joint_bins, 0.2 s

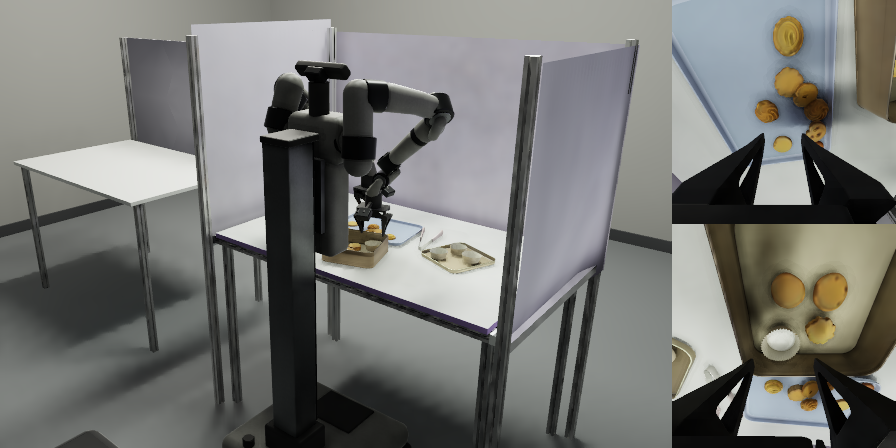R joints -81 21 -110 -104 -39 -16 -45, 304 -1 70, 0 1 -100, -28 96 1, 73. L joints -71 36 -92 -97 16 44 -43, 441 120 86, 0 0 -100, -100 8 0, 45. Torso joints 640. Base. Camera -1311 -1150 819, 73 59 -34, 63 -78 0

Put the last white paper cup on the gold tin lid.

134 126 125 132 124 130 128 209 128 128 128 128 128 128 128 131 128 128 128 128
